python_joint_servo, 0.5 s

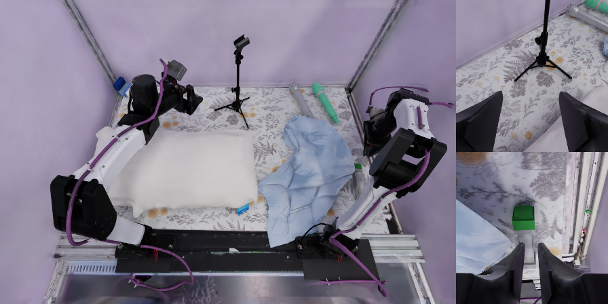R joints -29 116 99 -70 0 -20, 322 -494 96, 7 -2 -100, -15 -99 1, 17. L joints -12 86 68 4 25 5, 444 144 280, 78 -59 -21, -61 -79 0, 61. Camera -120 9 855, 51 2 -86, 1 -100 -2
right.servo_j([-0.504, 2.032, 1.733, -1.215, -0.009, -0.358])
right.gripper.move(0.017)
left.servo_j([-0.213, 1.498, 1.189, 0.072, 0.431, 0.096])
left.gripper.move(0.061)

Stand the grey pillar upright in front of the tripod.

right.servo_j([-0.440, 2.348, 1.988, -1.381, 0.061, -0.313])
right.gripper.move(0.013)
left.gripper.move(0.062)
